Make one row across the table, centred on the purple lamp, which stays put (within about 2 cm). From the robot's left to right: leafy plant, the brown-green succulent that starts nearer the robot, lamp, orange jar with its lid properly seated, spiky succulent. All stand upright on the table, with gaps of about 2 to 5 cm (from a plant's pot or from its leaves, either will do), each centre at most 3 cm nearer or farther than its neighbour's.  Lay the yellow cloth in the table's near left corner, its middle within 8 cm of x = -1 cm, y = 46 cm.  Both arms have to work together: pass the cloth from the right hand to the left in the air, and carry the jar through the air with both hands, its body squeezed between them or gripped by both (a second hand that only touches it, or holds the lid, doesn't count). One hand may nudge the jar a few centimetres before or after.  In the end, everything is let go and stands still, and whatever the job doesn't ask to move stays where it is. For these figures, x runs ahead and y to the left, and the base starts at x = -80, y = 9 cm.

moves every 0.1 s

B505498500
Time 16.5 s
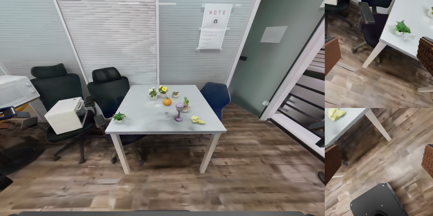C535 R625568309501582557579535449075 L366569329498562578588465531075 E500534

B509496501
B514494501
B516492501
B517491501
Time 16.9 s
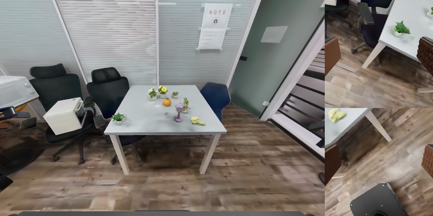C534 R629567313500582557579535450075 L370568330497562578588465531075 E500534

B517491502
B517491502
B517491502
B517491501
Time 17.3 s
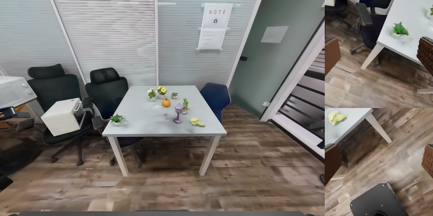C534 R626565313500582557579535450075 L367565331497562578588465531075 E500534

B517491501
B517491502
B517491502
B517491502
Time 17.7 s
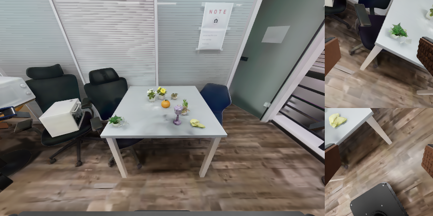C533 R627564307502582557578535448075 L368565331499562578589465529075 E500534

B518491502
B518492502
B518492502
B517491502
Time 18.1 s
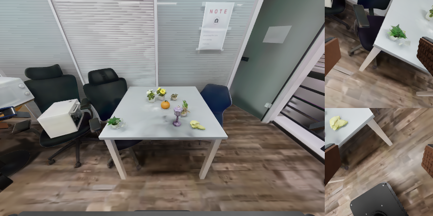C534 R625567307501582557579535449075 L366567327498562578589465530075 E500534

B517491502
B517491502
B517491501
B517491501
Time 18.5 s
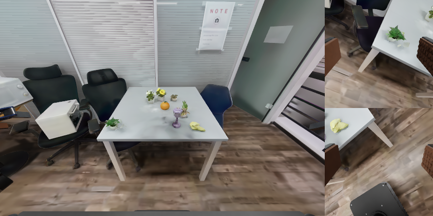C534 R629565311501582557579535449075 L370566330498562578588465531075 E500534

B517491502
B517491502
B517491502
B517491502
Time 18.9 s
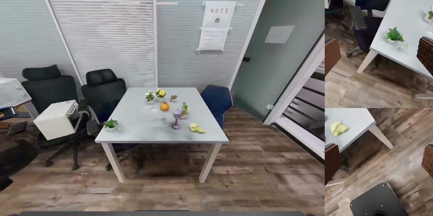C534 R624569310501582557579535449075 L365570328497562578588465531075 E500534

B517491502
B517491502
B517491502
B517491501
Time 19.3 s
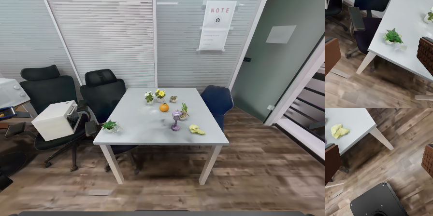C534 R627567312501582557579535449075 L368567332498562578589465530075 E500534

B517491501
B517491502
B517491502
B517491502
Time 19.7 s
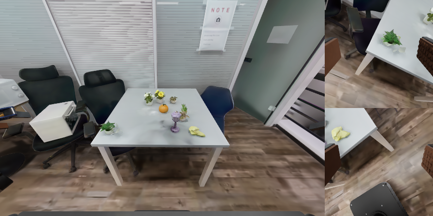C533 R628568310501582557578535448075 L369569331498562578589465530075 E500534

B518491502
B518491502
B518491502
B517491502
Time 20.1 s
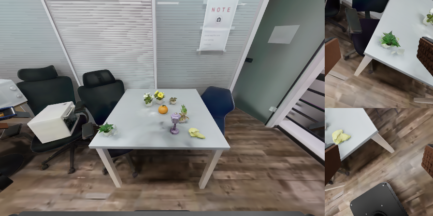C534 R624563311500582557579535450075 L365563329497562578588465531075 E500534

B517491502
B517491502
B517492502
B517492502
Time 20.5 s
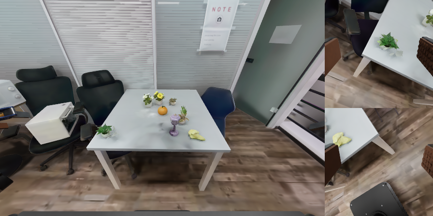C534 R627568310501582557579535449075 L368568330498562578589465530075 E500534

B517491501
B517491501
B517491502
B517491502
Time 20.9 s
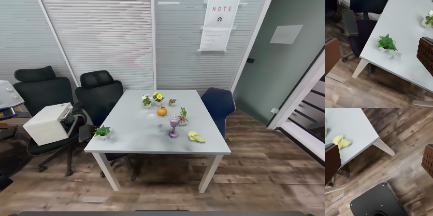C534 R626568308501582557579535449075 L367569328498562578589465530075 E500534

B517491502
B517491502
B517491502
B517491502
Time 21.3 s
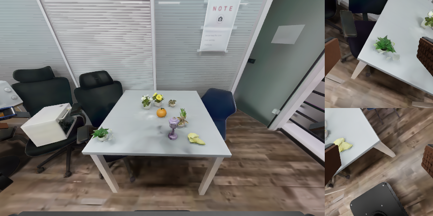C533 R629566310501582557579535449075 L370566329498562578589465530075 E500534

B517491502
B517491502
B517491502
B517491501
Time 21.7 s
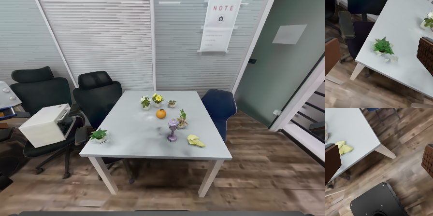C533 R624568313500582557579535450075 L365568330497562578588465531075 E500534

B517491501
B517491502
B517491502
B517491502
